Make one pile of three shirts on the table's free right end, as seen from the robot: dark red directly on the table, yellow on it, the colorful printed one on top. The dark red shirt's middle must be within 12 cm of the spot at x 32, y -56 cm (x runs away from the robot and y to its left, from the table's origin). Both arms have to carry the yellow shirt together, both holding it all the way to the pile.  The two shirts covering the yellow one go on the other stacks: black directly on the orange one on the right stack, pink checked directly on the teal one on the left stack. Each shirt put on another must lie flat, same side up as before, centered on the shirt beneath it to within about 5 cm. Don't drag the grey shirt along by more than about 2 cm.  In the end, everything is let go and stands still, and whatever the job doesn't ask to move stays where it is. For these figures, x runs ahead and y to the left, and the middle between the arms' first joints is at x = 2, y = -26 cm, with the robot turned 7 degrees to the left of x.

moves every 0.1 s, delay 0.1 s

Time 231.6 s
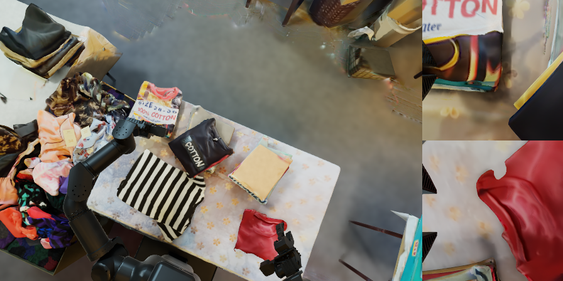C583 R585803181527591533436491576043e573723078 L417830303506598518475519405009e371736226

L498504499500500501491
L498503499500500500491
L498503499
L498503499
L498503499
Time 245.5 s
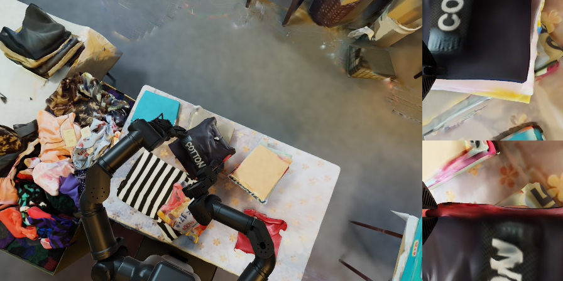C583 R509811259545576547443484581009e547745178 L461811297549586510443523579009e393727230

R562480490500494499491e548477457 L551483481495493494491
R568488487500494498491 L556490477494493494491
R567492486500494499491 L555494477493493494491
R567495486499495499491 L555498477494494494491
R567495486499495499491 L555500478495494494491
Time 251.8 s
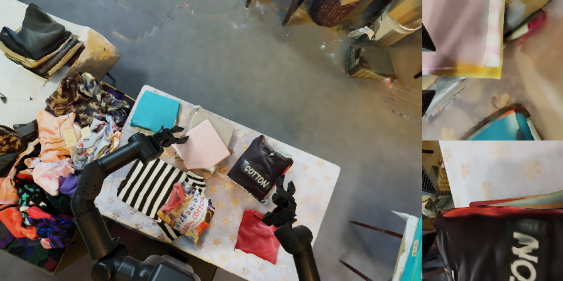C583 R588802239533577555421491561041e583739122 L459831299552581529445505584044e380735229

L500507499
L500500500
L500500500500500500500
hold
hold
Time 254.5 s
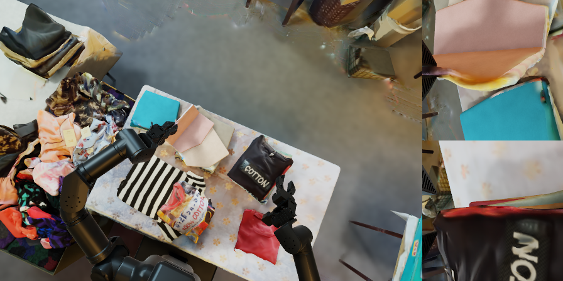C583 R588802239533577555421491561041e583739122 L447795305531582547420496560009e377719224

L451470530505478504492
L447481528504484504492
L441497525503490505492
L439507524503496505492
L443522520502498504492
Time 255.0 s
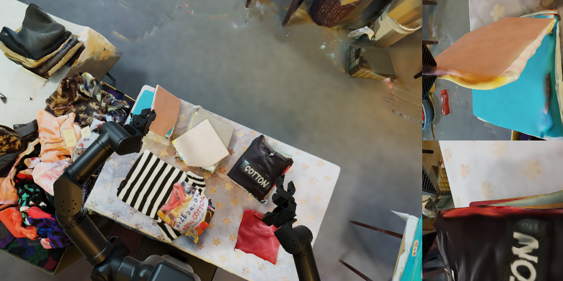C583 R588802239533577555421491561041e583739122 L419787319507580559407484532009e374717222

L447531519502499503492
L457545515
L463553511
L472553507
L477551506
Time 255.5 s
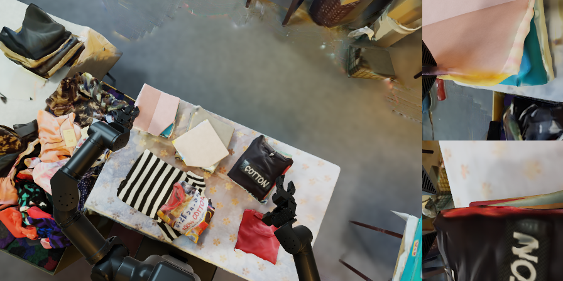C583 R588802239533577555421491561041e583739122 L395807327503579561407479531009e367726222

L487543504
L490537502
L495526502
L496519501
L499509501500500501521
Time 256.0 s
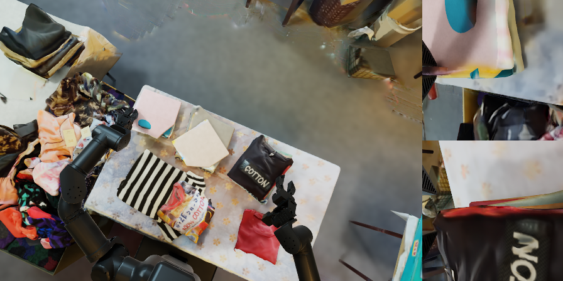C583 R588802239533577555421491561041e583739122 L388826329503579561407480531009e366734224

L501502501500500500521
L502499501500500500517
L501499501500500500507
hold
hold
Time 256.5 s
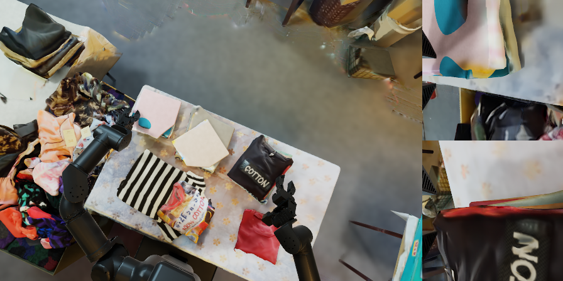C583 R588802239533577555421491561041e583739122 L388828329502579561407479531028e367735224

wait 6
R492502503501501500500 L501491500500500499506
R483503505501502499500 L501482500500500499506
R466508509500503499500 L504470500500501500511
R454511512500504499500 L508465498500502500508
R442515515499504499500 L525469492498506499509
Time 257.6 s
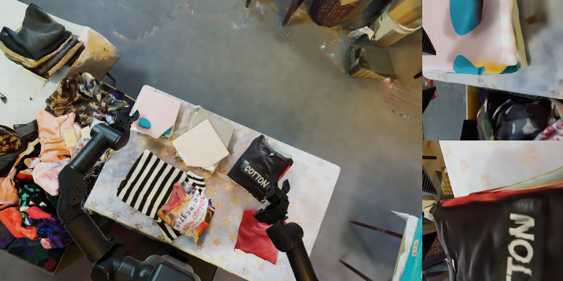C583 R580802242538575554424491565041e582740127 L389820328503580560407479532037e367731223

R437517515499505499500 L540477484495510499506
R433517516500504499500e483522549 L553486478493514499500
R433518516500504499500e478527551 L559490475492516498500
R432518517500505500500 L560497473492516498500
R433517518500506499500 L559500474492515499500
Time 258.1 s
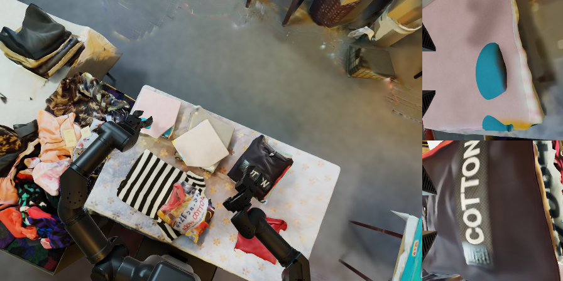C583 R549809250546573550432493573041e574747149 L413813318517586547416487553044e374724224

R436516518500506499500 L558507473492516499500
R436517516500505499500 L557511474492516499500
R439516516500506499500 L553516475492514500500
R441517516500506499500 L553517476493514500500
R450519513500505498500 L544520480494512500500
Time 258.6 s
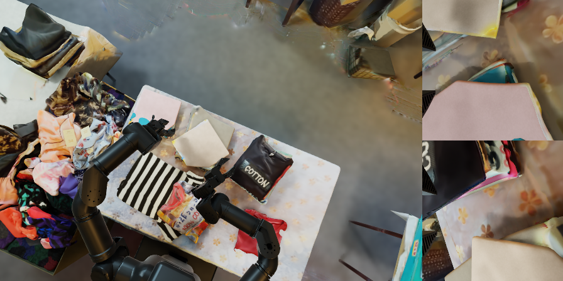C583 R521814258553572545440493580041e553755173 L441816305529591529433498574044e388722228

R458521510500504498500e451505523 L537522483494510499500
R475526506e466505514 L522525490497506499500
R488526504 L510528496499503500500
R499524500 L502524499
R499521499 L500519500
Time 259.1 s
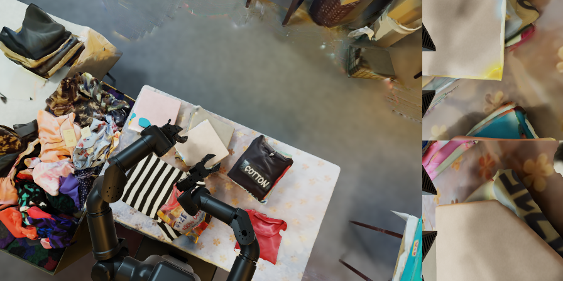C583 R503825263557571543445494583041e532759183 L458828298534593516445506583044e400727230

R500511500 L499509501
R500505499 L499503501
hold
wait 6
R500501500 L500502501
R500503500 L501504501
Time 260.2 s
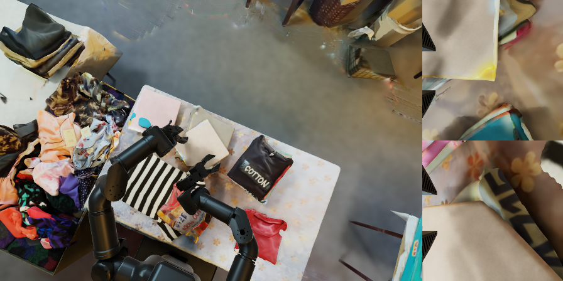C583 R503830262557571542445494583041e531762182 L458833298534593516445506583044e401730231

R500505500 L501507499
R500505500 L501507499
R500505500 L500507499
R500505501e497496502 L501507499
R501505500e497495503 L500506499
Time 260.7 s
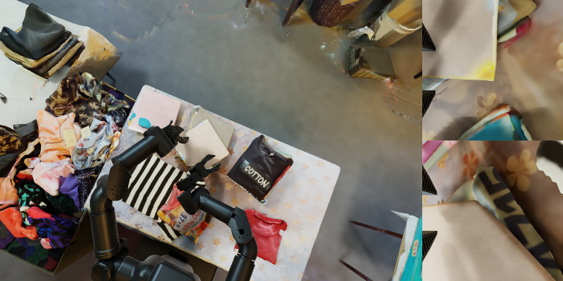C583 R503832262557571542445494583041e530763182 L458835298534593516445506584045e402731231

R502502501 L500506498
R501503501 L499507497
R500504501 L499507497
R500504500 L499507497
R501505500 L499507496
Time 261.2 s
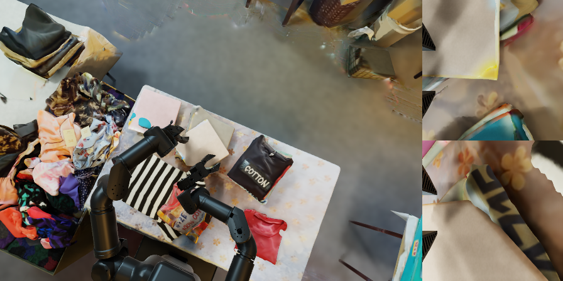C583 R503834263557570543445494583041e529762183 L459836299534592517445505583045e402732231

R501505500 L499508496
R500505500 L499507496
R499503499499501500460 L498506496499500501460
R499502498499501500460 L498504496499500501460
R500501498499500500469 L496505497499500501463
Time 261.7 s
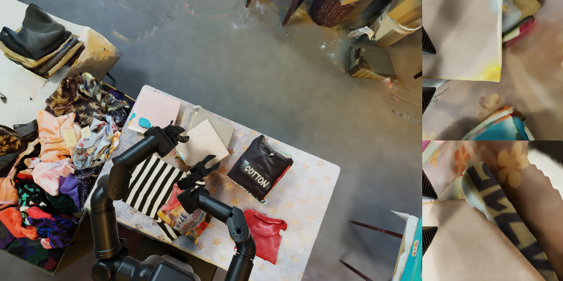C583 R503836263557570542446495584021e528763183 L460835299535592517445505584028e402732231

R499501500500499501488 L493504495499500501481
R498500501500499501491 L496504492498500501491
R498500500500500500491e499496502 L497505492498500501491e502503500
R500500500500500500491 L500500500500500500491
hold
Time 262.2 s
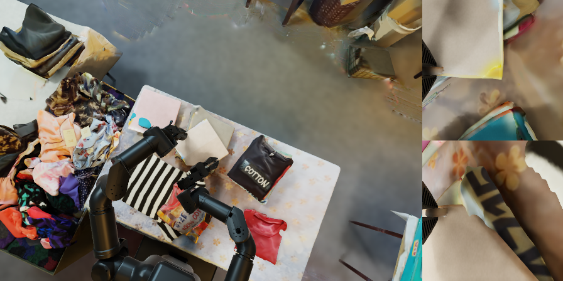C583 R503836263557571541446495584009e528763183 L459835299534592518445504583010e401731231

hold
hold
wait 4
R500490500 L499491499498500500491
R501479501 L499482499496499499491
R503461503501498500491 L500465499496498498491
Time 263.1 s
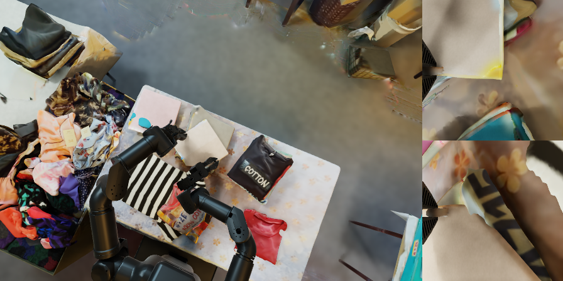C583 R503835262557571541445495584009e528762183 L458834298534592516445506583010e402731231

R505449503501497500491 L501454497496496497491
R512449494501496500491 L507454486494495495491
R518455485501495500491 L513459476493494493491
R527468470500493500491 L520469459492494492491
R532475460500492500491e551467470 L525475448491493491491
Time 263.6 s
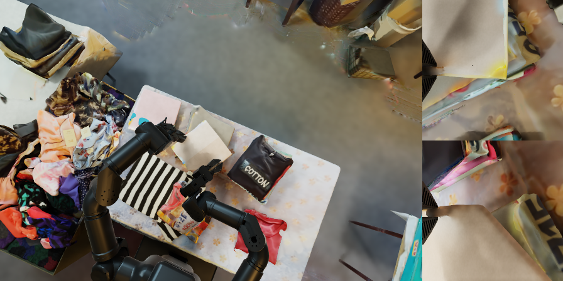C583 R509814257554571546439496579009e543748179 L460815290540591508438520576010e398722229

R535482453500492500491e550467463 L528480440490493490491
R536483452500492499491 L529482440491493490491
R536487451500492499491 L529484440491494490491
R535487451500493499491 L529484440492494490491
R535488450499493499491 L529486440492493490491
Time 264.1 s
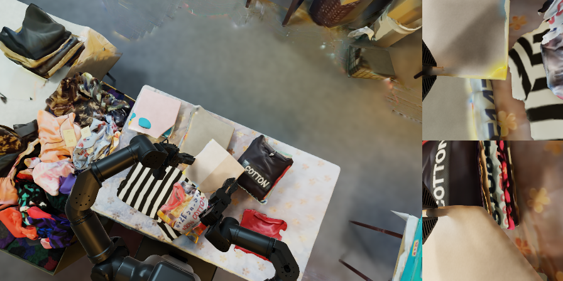C583 R527805234547571553427496569009e569737156 L474808259554584499434543561010e382719225

R535489451499492500491e535492421 L529486439492493489491
R537493452499493500491 L530490440493492489491
R540496452500494499491 L532494440493492489491
R541502453500494500491 L534501440493493489491
R542507453499494500491 L534507441493494490491
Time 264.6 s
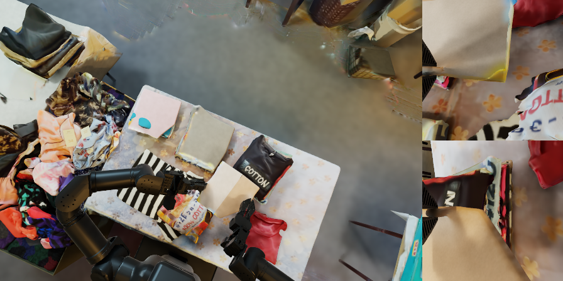C583 R544802213540571559418498558009e584737118 L488804231568573497436562545010e372722223

R543510455500495500491 L536511441493494490491
R544511457501495500491 L537513442494493489491
R546512457500495500491e456518428 L536514442494493489491
R547512457500496500491e457503442 L536515441494494490491
R548515453498496499491 L537515440494494490491
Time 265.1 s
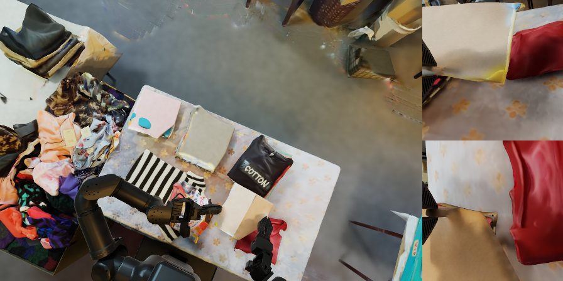C583 R566807189529570565410497543009e568756068 L510811199582557501445579528010e388736230

R547516453498496499491 L537515439493494489491
R545518457499497499491 L536519442494494489491
R543520459499497499491e470493476 L534524446494494491491
R533528469500498499491e480488484 L524534459495496494491
R524537475499499499491 L516540470497497496491
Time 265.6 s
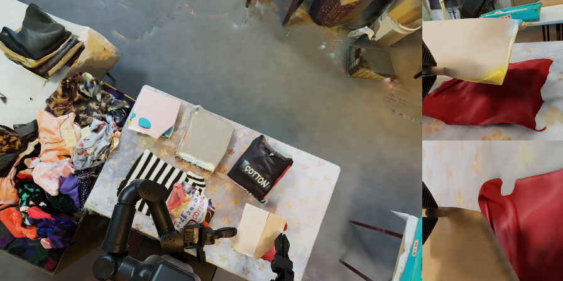C583 R587817169523570567406499533009e551757052 L529821172591540506459590515010e422763227

R509541486 L507542486
R504540493 L502539496
R501530498e506497503 L500529501e488525493
R500522499e507495503 L500521502e486522494
R502512497499501500521 L500512501500499500521
